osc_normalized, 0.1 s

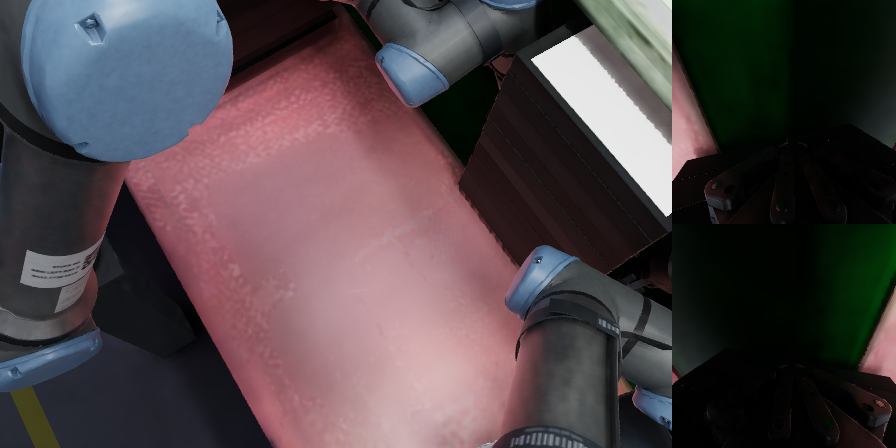R 680 -111 41, 27 23 -94, -96 1 -27, 0. L 683 126 39, 28 -23 -93, 96 0 29, 0. Camera 219 -84 831, 17 28 -95, 85 -53 0

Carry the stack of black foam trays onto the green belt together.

[0.036, 0.002, -0.002, 0.000, 0.000, 0.000, 0.99, 0.038, 0.002, -0.007, 0.000, 0.000, 0.000, 1.00]
